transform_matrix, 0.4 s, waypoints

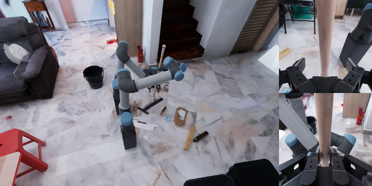R 414 39 797, -34 78 -53, 94 32 -12, 18. L 381 29 481, -29 -83 -47, -96 27 10, 85. Camera -94 -995 1653, 19 66 -73, 96 -28 0
right matrix: -0.075 0.938 -0.338 0.414 0.537 0.323 0.779 0.039 0.840 -0.123 -0.529 0.797; gripper: 0.018
left matrix: -0.043 -0.957 -0.286 0.381 -0.480 0.270 -0.835 0.029 0.876 0.102 -0.471 0.481; gripper: 0.085

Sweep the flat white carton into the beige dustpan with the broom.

right matrix: -0.076 0.938 -0.338 0.415 0.537 0.323 0.779 0.039 0.840 -0.123 -0.529 0.797; gripper: 0.000
left matrix: -0.044 -0.957 -0.287 0.381 -0.479 0.272 -0.835 0.028 0.877 0.100 -0.470 0.482; gripper: 0.045
